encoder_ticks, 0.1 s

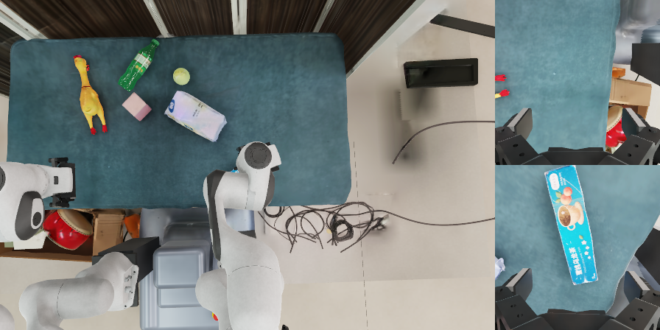R joints 2 -24 -12 -159 0 133 21, 352 -291 195, -3 9 -100, -96 -27 0, 85. L joints -1 -40 0 -153 1 113 44, 338 247 319, 1 1 -100, -100 0 -1, 85. Camera 279 -285 1315, 8 -1 -100, -7 -100 1
2075,1777,1911,237,2049,3567,2282,85,2039,1592,2045,312,2056,3337,2548,85

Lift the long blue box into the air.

2105,1906,1858,255,2091,3656,2155,85,2039,1592,2045,312,2056,3337,2548,85
